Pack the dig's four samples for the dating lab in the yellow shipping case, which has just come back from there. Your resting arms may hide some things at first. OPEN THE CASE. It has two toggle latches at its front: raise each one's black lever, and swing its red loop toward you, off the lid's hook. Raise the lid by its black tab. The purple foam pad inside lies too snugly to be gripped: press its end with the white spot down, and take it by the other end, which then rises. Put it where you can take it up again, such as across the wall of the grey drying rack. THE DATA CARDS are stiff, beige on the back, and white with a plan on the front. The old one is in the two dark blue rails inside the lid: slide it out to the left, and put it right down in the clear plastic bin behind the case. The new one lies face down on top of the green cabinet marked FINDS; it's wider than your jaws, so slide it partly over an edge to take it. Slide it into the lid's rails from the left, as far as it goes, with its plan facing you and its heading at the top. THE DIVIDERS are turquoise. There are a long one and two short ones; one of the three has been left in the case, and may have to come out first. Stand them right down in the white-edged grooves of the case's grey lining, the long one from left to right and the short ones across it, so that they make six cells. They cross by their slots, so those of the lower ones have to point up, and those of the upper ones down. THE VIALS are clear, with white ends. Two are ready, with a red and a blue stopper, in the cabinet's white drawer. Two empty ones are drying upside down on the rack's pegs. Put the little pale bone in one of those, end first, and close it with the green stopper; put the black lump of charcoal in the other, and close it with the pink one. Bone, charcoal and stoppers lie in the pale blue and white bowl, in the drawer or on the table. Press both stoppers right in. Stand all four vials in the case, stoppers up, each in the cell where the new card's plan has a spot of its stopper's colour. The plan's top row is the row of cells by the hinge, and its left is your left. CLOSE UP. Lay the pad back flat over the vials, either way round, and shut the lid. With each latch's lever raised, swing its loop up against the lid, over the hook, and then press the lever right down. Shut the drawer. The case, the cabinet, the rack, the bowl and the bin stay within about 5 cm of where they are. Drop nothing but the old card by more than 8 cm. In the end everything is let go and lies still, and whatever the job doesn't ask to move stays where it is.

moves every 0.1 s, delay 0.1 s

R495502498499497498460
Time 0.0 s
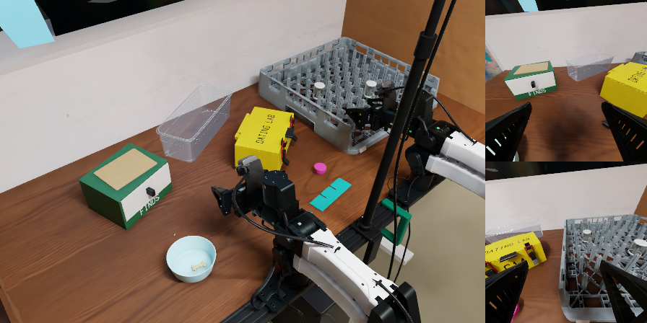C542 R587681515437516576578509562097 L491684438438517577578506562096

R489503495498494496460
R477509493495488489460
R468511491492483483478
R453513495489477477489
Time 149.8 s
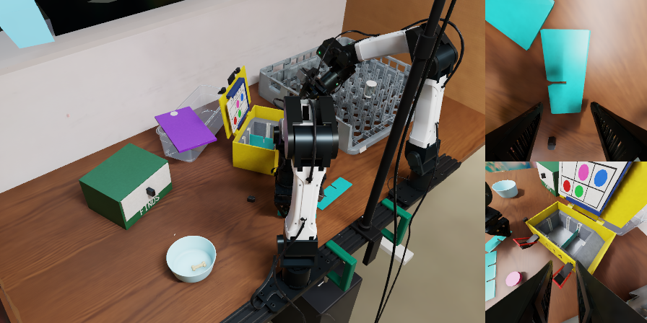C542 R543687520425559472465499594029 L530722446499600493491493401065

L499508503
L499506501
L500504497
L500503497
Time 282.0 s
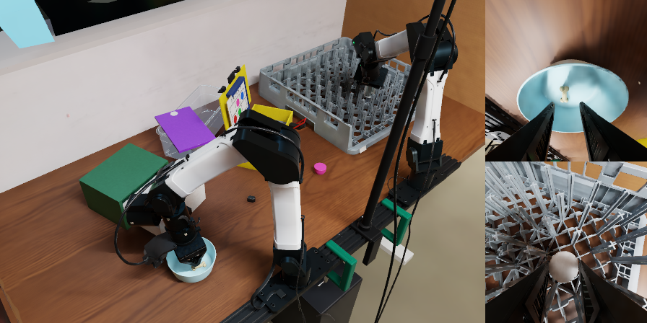C542 R617702581531577556587501451039 L471717400515599507456500590034

L507516499
L505509499
L502504499
L500504500
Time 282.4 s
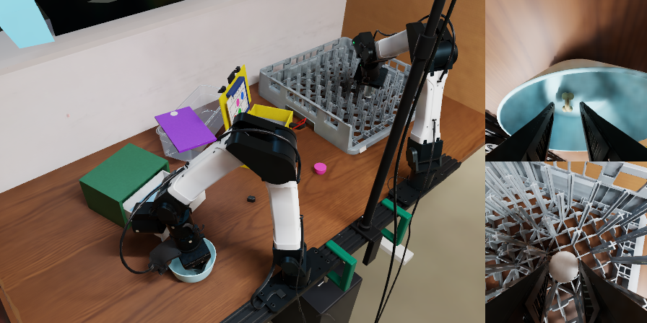C542 R617702581531577556587501451039 L473721400516599507456501590034

L499507500
L501506500
L501503500
L501502500
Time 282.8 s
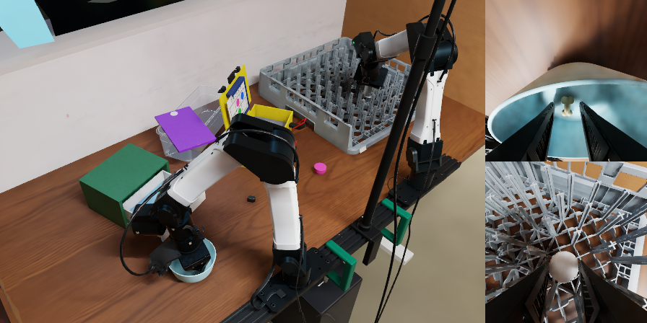C542 R617702581531577556587501451039 L472723400515599507456500590034

L501502500
L501502500
L501502500
L501502500
L501502500
L501501500
L501500500
L501500500500501499466
L501500500500501499466
L502500498499501499489
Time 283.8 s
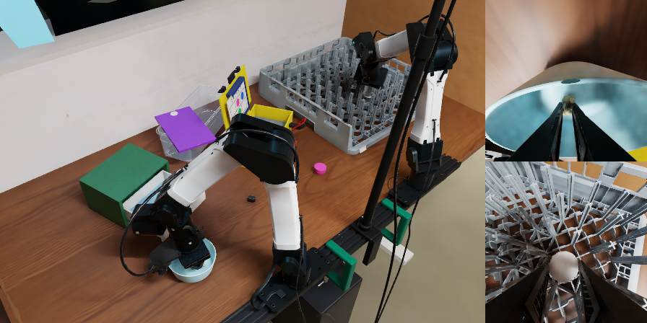C542 R617702581531577556587501451039 L472723401515598509456499590009

L501500497498501499494
L501500497498501499494
L500500497498501499494
L500500498
L500500498
L500500498
L500500498
L500500498
L500500498
L500500498
L500500498
R500492500 L500492498
R500485500 L500485498
R500471501 L497471498
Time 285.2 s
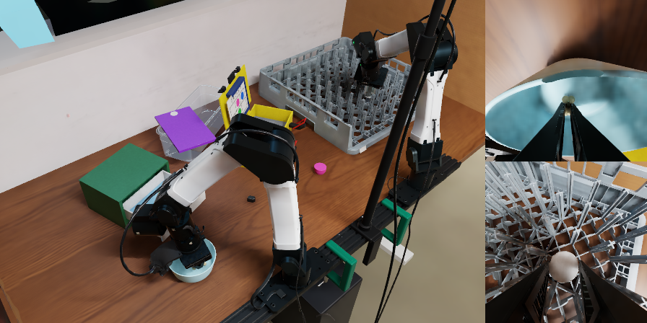C542 R618702580531578554587499451039 L475722400520598508456502590007

R499457504503500501490 L488458500500501505494
R499447506505500501490 L485450515505509514494
R499444506506500501490 L487448528510516521494
R493449492504494496490 L503456545517528521494
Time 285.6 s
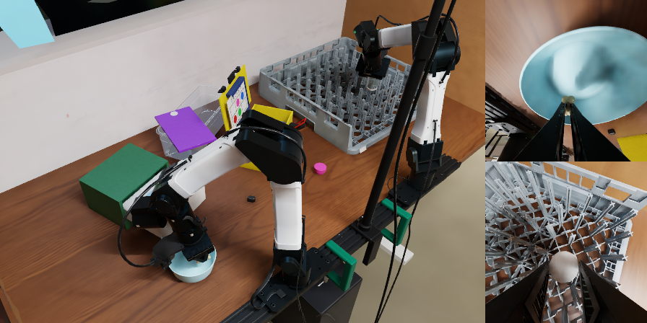C542 R617689580531579553587498451039 L476712402516598508461499592007

R486454478502487491490 L517465557522538517494
R469466460501474491490 L532476560525544511494
R454478448500463493490 L540482559527548506494
R446497438498456497490 L539484557528549506494
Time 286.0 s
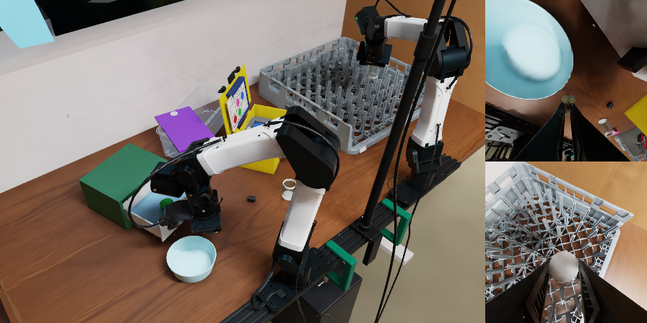C542 R610675569523576561595495470039 L484704418511597522502477597007

R440510439497452502490 L538483556529550506494
R436516438497450505490 L535483555530550508494
R433517436498448506490 L532483555531550509494
R434515432501446506490 L530483554532550510494
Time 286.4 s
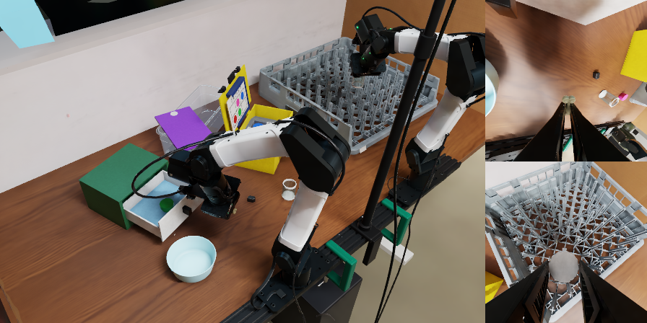C542 R591676550489575565598499518039 L494702433522590537549457576007

R436513429504445505490 L530484554531549510494
R441514424506445503490 L530485553532549511494
R444514422508445502490 L530484553533548513494
R451518419510446502490 L531483551534547515494
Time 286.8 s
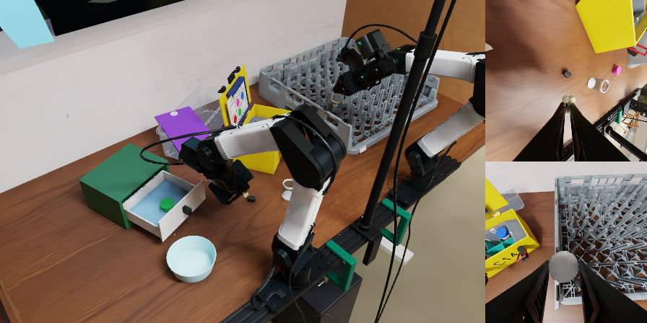C542 R572677527451569553574500567039 L503702448534582546581449529007

R457520418511446502490 L533482550535546515494
R466525414511447502490 L538481544536545515494
R471529413510448503490 L543482539537545514494
R480535412505450503490 L552482526537544514494
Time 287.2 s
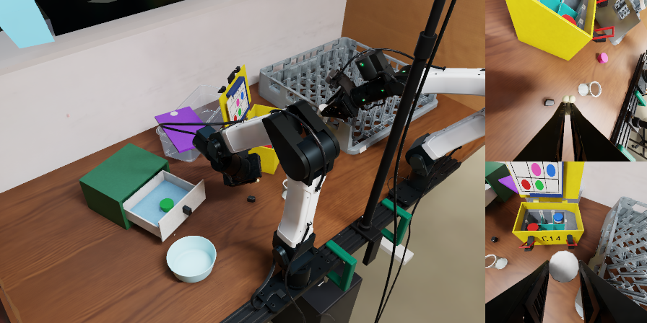C542 R559682502425560528528491596039 L512700462544573553590465474007

R487540413501451503490 L560487514536544512494
R496541423496458501490 L559494499533538510494
R502539432492464500490 L553494491532533509494
R505531449491474499490 L536498492523522505494
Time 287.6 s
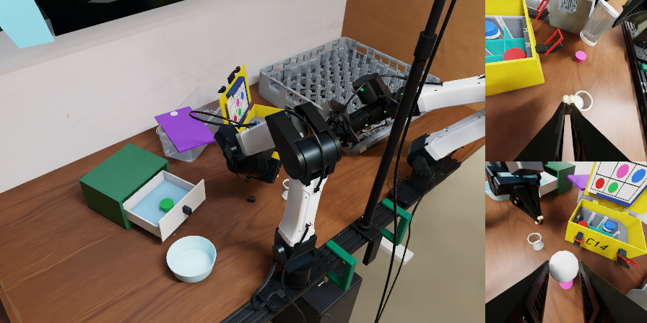C542 R555692479419558493486491599039 L528703463556563553574490434007

R506525461491481498490 L522502497515514501494
R505517475493488499490 L512498501509507499494
R505513483495492499490 L511496500505505498494
R505511487497494498490 L510492501504504497494
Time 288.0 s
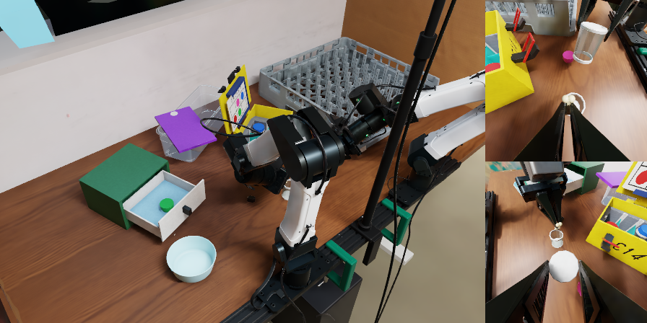C542 R555696472420557480474497596039 L531706462558561554568499427007

R505510489498495498490 L509490502505504497494
R505510490498496498490 L508490502505504497494
R505510491498496498490 L508490502504504497494
R504509493498497498490 L507492502503503498494
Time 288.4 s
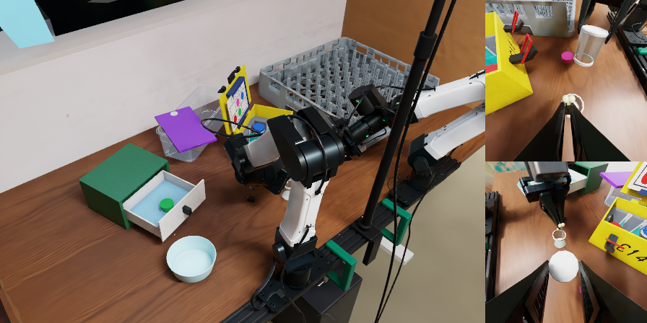C542 R556697471421557478472498596039 L532706462560559554567499426007

R502506495 L505493502503502499494
R501502497 L502494502
L500495502
L499496501
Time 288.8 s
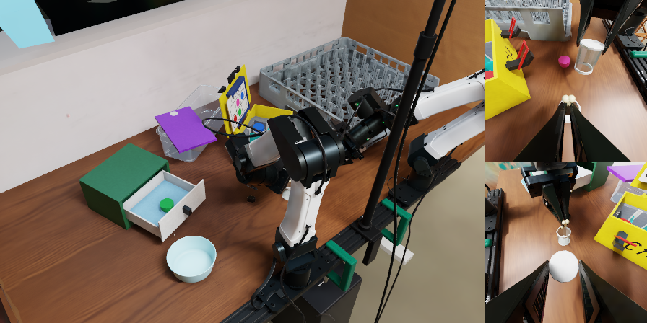C542 R556698469422558475470500595039 L534705462562557553566499425007

L499497501
L499499501
hold
hold
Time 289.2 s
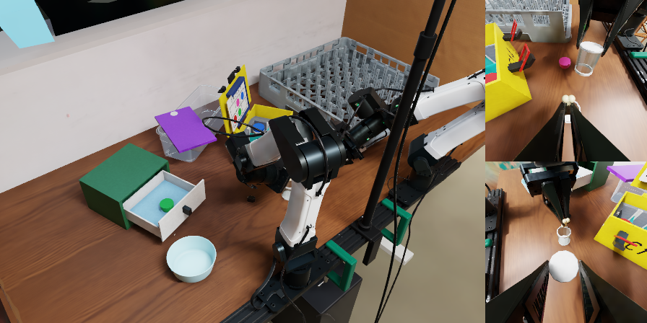C542 R556698469422558475470500595039 L534704462562557554566500425007

hold
L500505500
L500509500
L502515497
L503520494496500499494
L503518493494499498494
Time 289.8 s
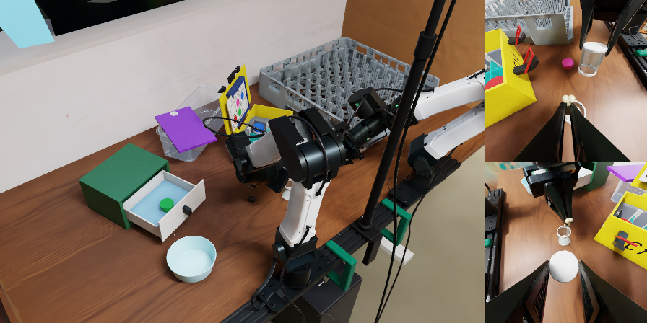C542 R556698469422558475470500595039 L533705463561556556565505424007

L503513494495499498494
L502510495496499499494
L502509495496499499494
L501509495495499499494
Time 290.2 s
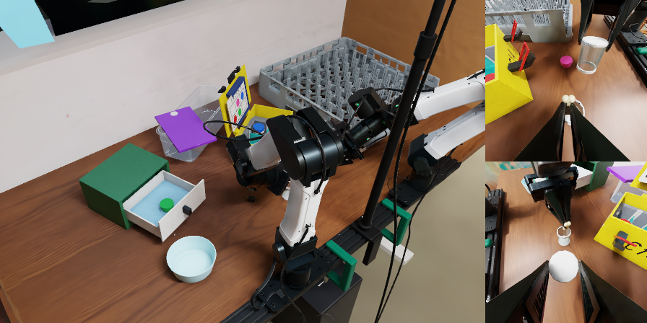C542 R556698469422558475470500595039 L534706463561556556565504424007

L501509496496499499494
L501508497496499499494
L501506497497499499494
L499503499
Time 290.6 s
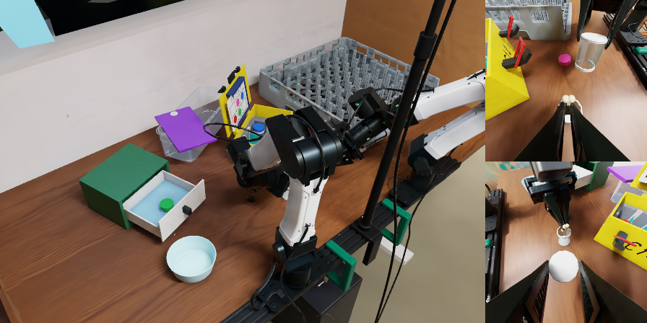C542 R556698469422558475470500595039 L534708462562557554566501425007

L499502500
hold
hold
hold
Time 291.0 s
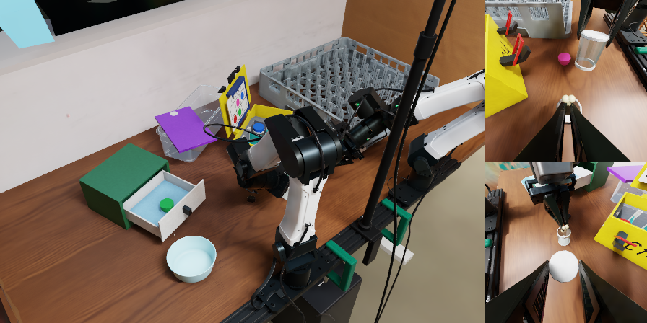C542 R556698469422558475470500595039 L534708462561557554566500425007

hold
L500500500500500500520
L500500500500500500520
L500500500500500500514
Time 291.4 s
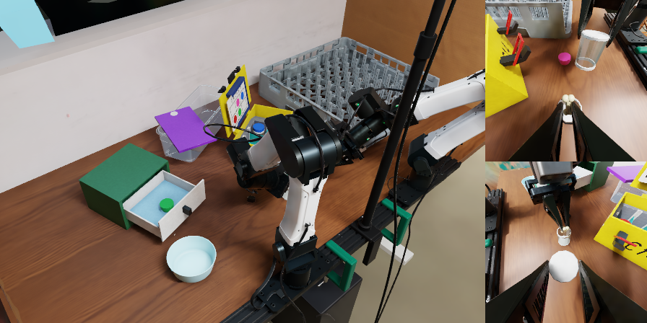C542 R556698469422558475470500595039 L534708462561557554566500425025

hold
L498494499
L497487497
L492475497498498500535
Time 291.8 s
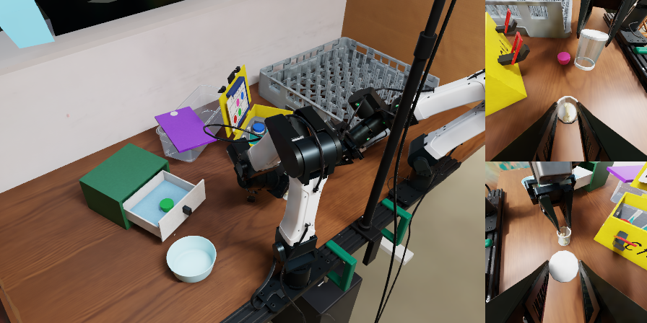C542 R556698469422558475470500595039 L535709460563558551566495425025

L484461501498496501535
L461458509493484500517
L444463512487473499500
L429465507484463499500
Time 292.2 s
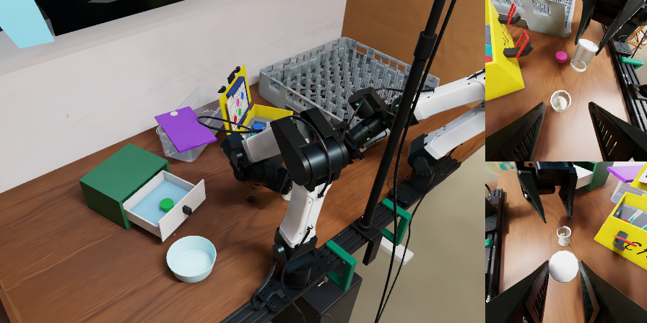C542 R556698469422558475470500595039 L528700458559563550574481436060

L421462500483457499500
L415461493484454502500
L412462488485452504500
L411472482484451505500
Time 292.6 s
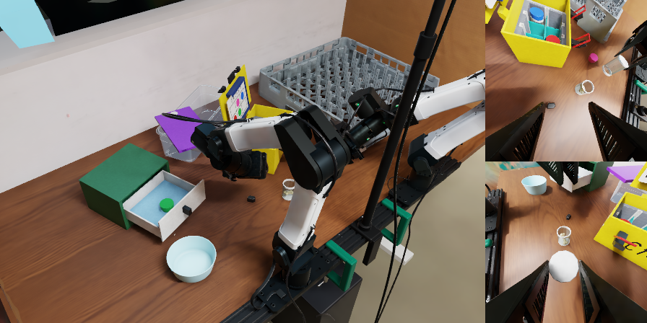C542 R556698469422558475470500595039 L504691456535573559594471481060

L409480478482451505500
L410490474479450505500
L409500471477450505500
L414510467475450504500
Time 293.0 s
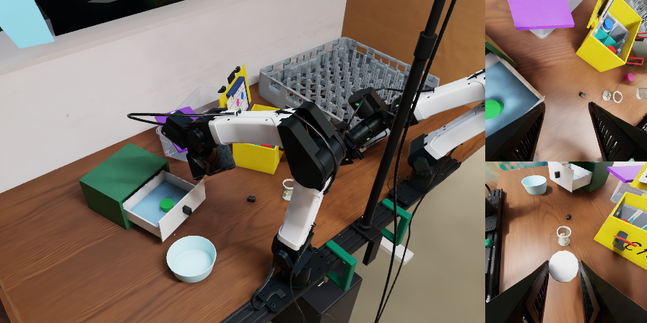C542 R556698469422558475470500595039 L480688451507583555593475526060

L416512464474449505500
L430516468475455506500
L442518471476460506500
L459517480483472505500
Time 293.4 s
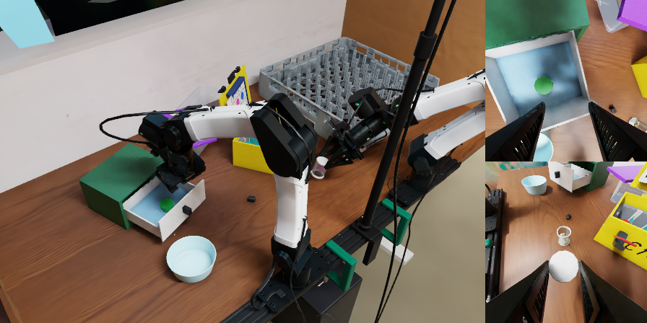C542 R556698469422558475470500595039 L457697442487596525568490573060

L470513489490483506500
L480502495496491506500
L486495497498495505500
L490494498499497504500
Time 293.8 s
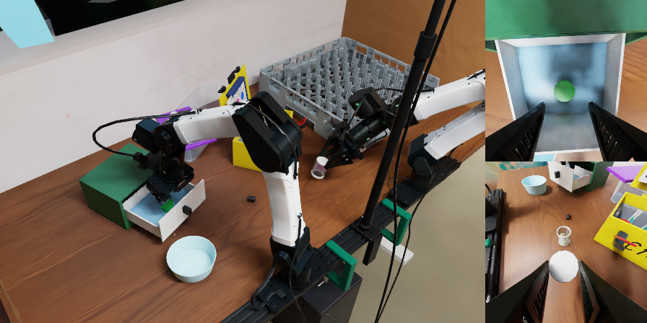C542 R556698469422558475470500595039 L452702440482597516558498581060

L491494499499498504500
L492494499499499503500
L492494498499499503500
L493494499499499503500
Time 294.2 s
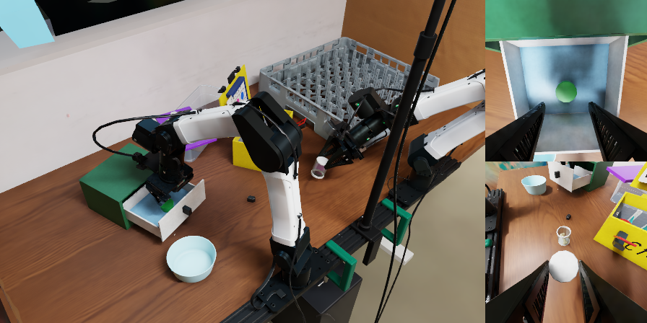C542 R556698469422558476470500595039 L451702439481597515557499582060

L494494500
L495495500
L497497501
hold
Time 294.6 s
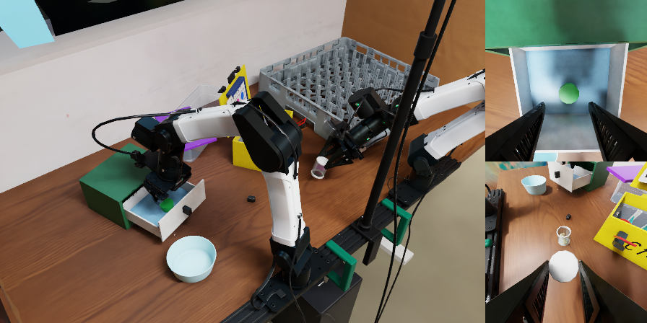C542 R556698469422558476470500595039 L450700439478597514557501582060

hold
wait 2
L500506501500500499494
L499511502500500499494
L498517503
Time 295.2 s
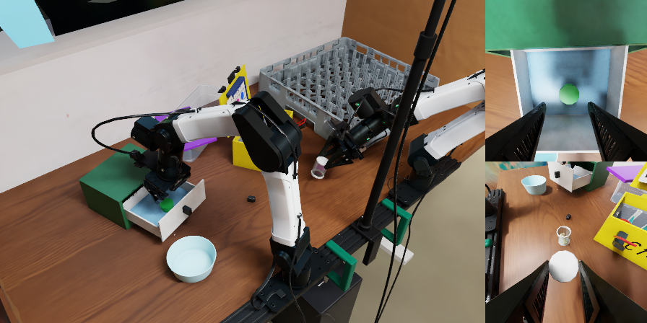C542 R556698469422558476470500595039 L449701440479597514557501582054

L497521504
L501523502
L504525500
L508521498499500497500
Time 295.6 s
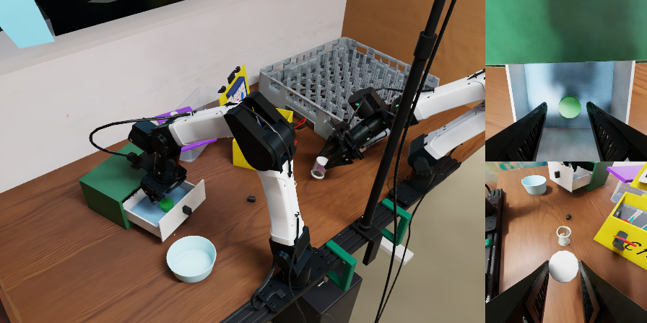C542 R556698469422558476470500595039 L446705442476596515556501583054

L509516497499500497500
L509512496
L508510497
L509510497
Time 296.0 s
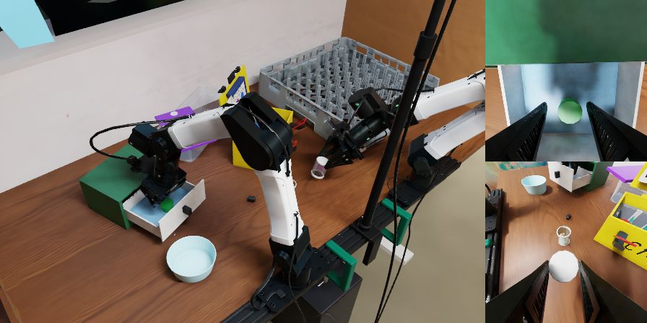C542 R556698469422558476470500595039 L446707442477596515556501583054

L507508497
L504504499
L502502500
hold
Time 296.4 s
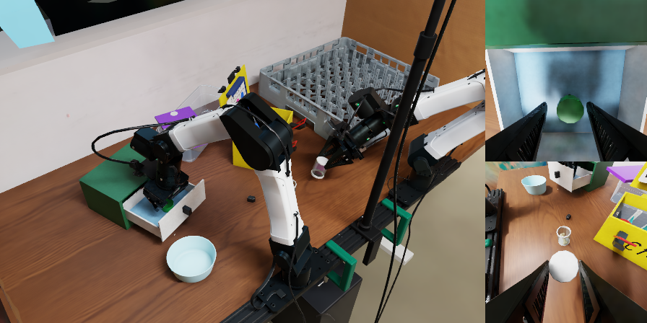C542 R556698469422558476470500595039 L447709441478597514556500583054

L501501500500501500460
L501500501500501500460
L501499501500501500465
L500499500500500500465
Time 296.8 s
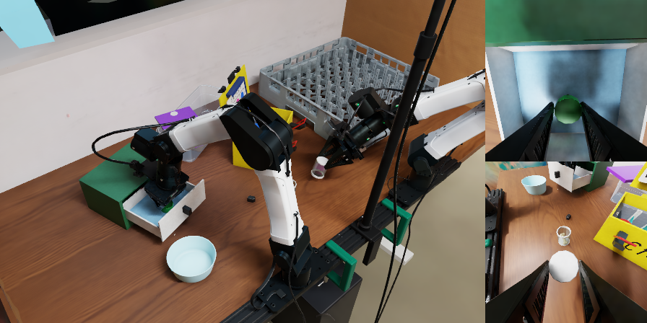C542 R556698469422558476470500595039 L448710441478597514556500583036

L500499500500500500465
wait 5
R499498505500503499490 L500491500
R499496509500505498490 L500482500
R498488521499513495490 L499466503
R495479532498519493490 L496451507503501503490
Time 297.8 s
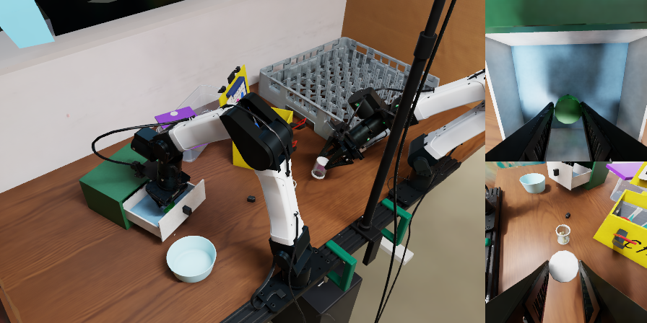C542 R558700470425562477472502596039 L451709439484598510556500583036

R494464549499530491490 L506436529507505506490
R496457559499537489490 L522429546509508507490
R503454563500542487490 L547436551506513504490
R508453564501544486490 L562448546503514501490
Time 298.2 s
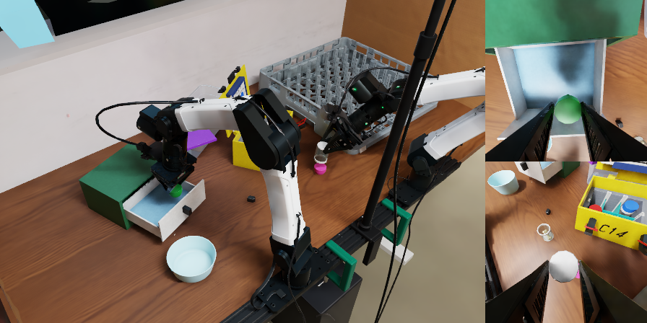C542 R558689484431572498504506600039 L459693448485598513564500577036

R513457556502541488490 L572467532499517498490
R515461549503537490490 L576479524497519498490
R514471536503528494490 L578493516496524498490
R510478528503521496490 L581506509495528498490
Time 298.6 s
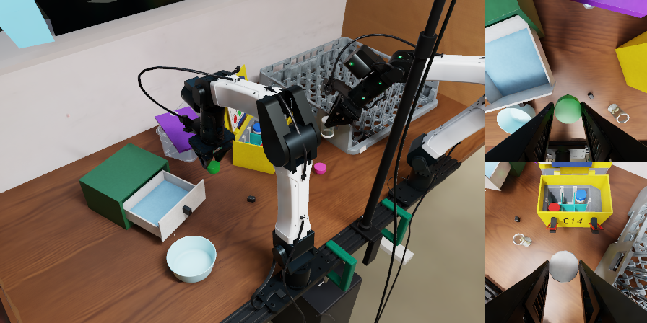C542 R563678496445581521538502593039 L486688458494599510581499559036

R506486519502514498490 L582519502494532499490
R503490513502509499490 L582524500494535499490
R501491510501506500490 L581519504498537501490
R501492508501504500490 L580513507501537501490
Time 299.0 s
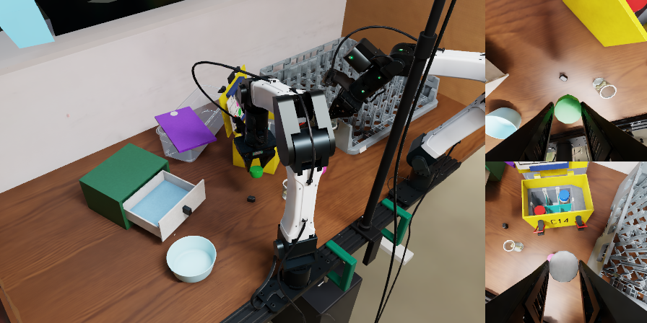C542 R564677499449582526546500589039 L516697459500600502597500523036

R500491507501504501490 L561509508504528501490
R500492506501503501490 L541510508504518501490
R499493505 L518514505503508501490
R500497503 L506518502502503501490
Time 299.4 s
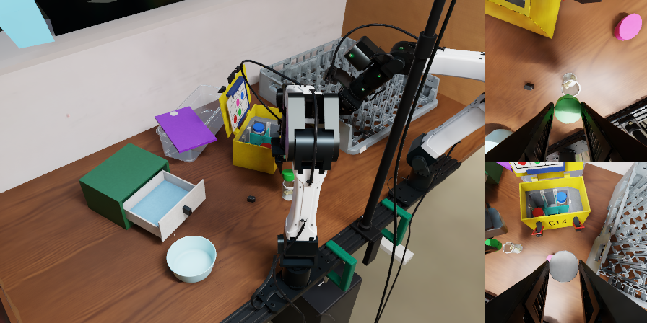C542 R564675501449581528548500588039 L533701462501600506600500498036

R500499502 L501515498
L500509497
L500504499
L500502501
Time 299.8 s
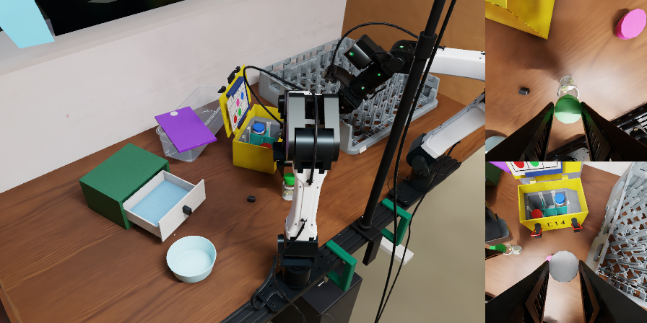C542 R564675501449581528549500587039 L533704461501600506600500497036

L500502500
hold
hold
hold
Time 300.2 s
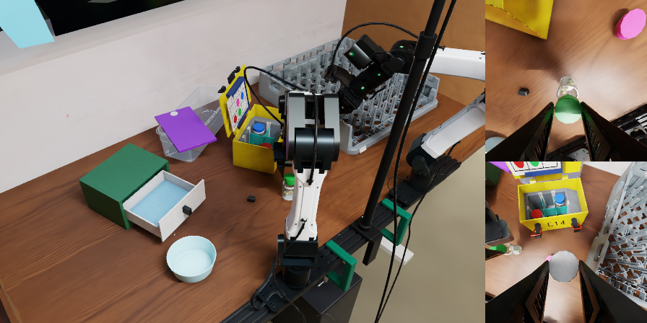C542 R564675501449581528549500587039 L534704461500600506600500497036

hold
hold
hold
L500503501
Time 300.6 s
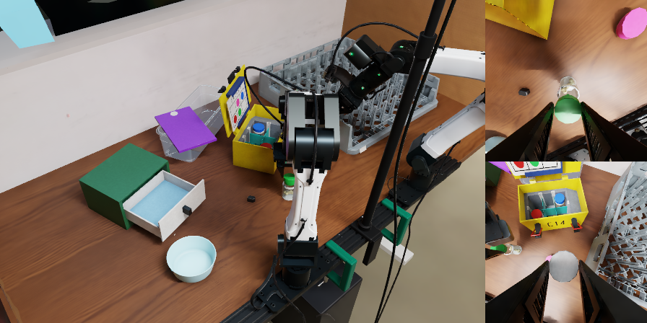C542 R564675501449581528549500587039 L533705461500600506600500497036

L500506501501500500490
L500508501502500500490
L500507500
L500504501504500500490
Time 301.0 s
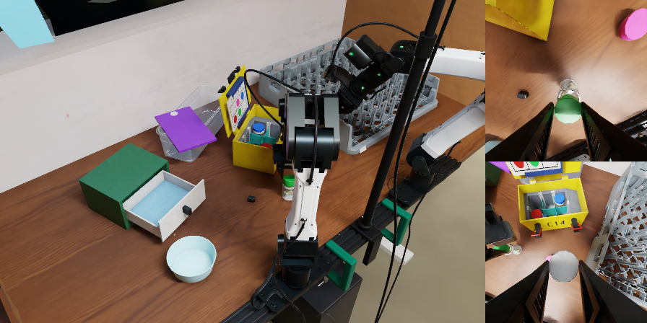C542 R564675501449581528549500587039 L533707462500600508600501497036

L500502503506500500490
L500500500507500499490
L500497499509500499490
L500497497509500499490
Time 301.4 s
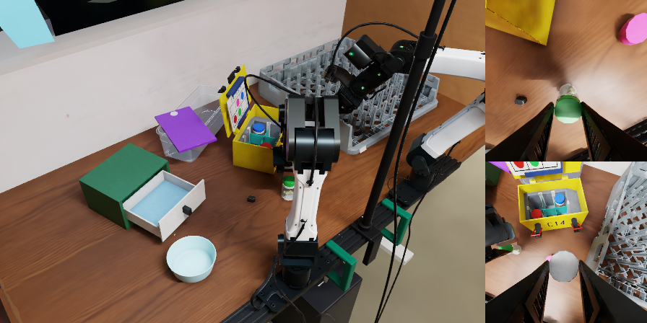C542 R564675501449581528549500587039 L534709463500599515600501497036

L500497496508500499490
L500497497508500499490
L500497497508500499490
L500497497506500500490
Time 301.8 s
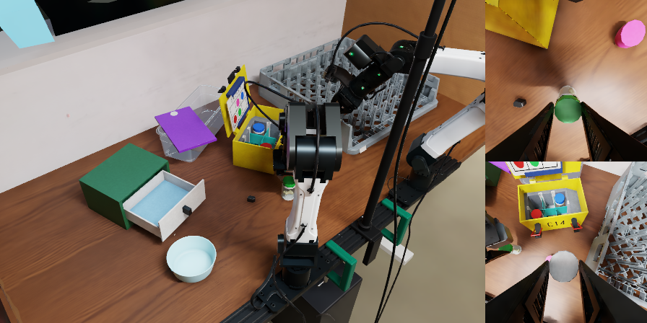C542 R564675501449581528549500587039 L534709463500597523600501497036

L500497498503500500490
L500497499
L500497499
L500497499
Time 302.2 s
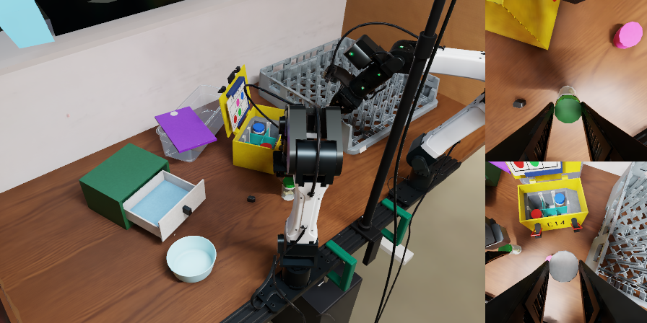C542 R564675501449581528549500587039 L534709463500597526600501497036

L500497499
L500497500
L500497501
L500497501
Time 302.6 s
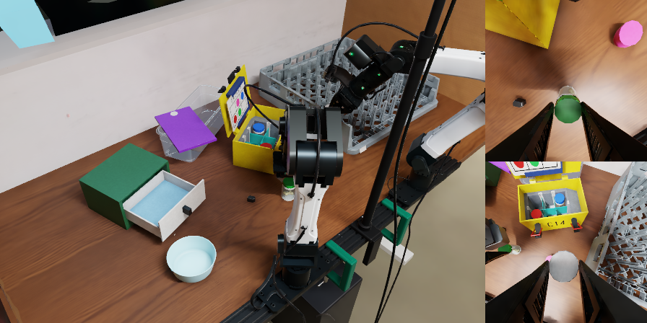C542 R564675501449581528549500587039 L533709462500596526600501497036

L500497501
L500498501
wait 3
L500501500
L500503500
L500504499
L500506498499500500490
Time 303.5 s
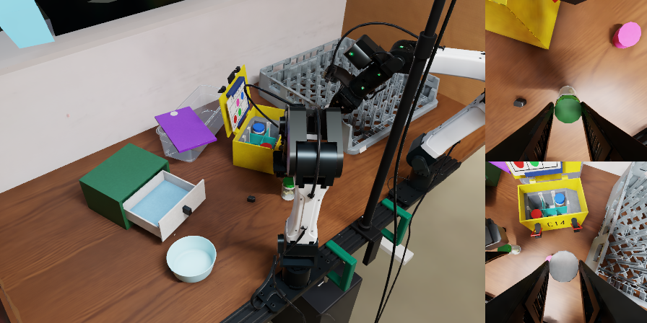C542 R564675501449581528549500587039 L533709462500596527600501497036

L500506497498500500490
L500507496
L500508495497500500490
L499509493496500500490
L499510492496500500490
L499512490495500500490
L499513489494500500490
L499514487493500500490
L499516486493500500490
L499517485492500500490
L499518483491500500490
L499519482491500500490
L499521481490500500490
L499522480490500500490
L499523479489500500490
L499524477488500500490
L499524477489500500490
L499524477489500500490
L499524477488500500490
L499524478488500500490
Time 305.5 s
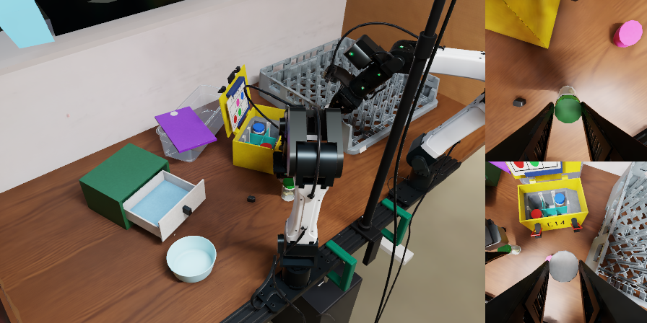C542 R564675501449581528549500587039 L533709462500596527600501497036

L499524478488500500490
L499524478488500500490
L499524478488500500490
L499524478488500500490
L499526475487500500490
L499529473486500500490
L499531470485500500490
L498533468484500500490
L498535465482500500490
L498536464482500500490
L498535465482500500490
L499535465482500500490
L499535465482500500490
L498534465482500500490
L498534465483500500490
L498534465483500500490
L499535465482500500490
L499535465482500500490
L499529471485500500490
L499522477488500500490
L499516485492500500490
L499509492495500500490
L500499498498500500490
L500489504501500500490
L500474505502500498490
L501459509503499497490
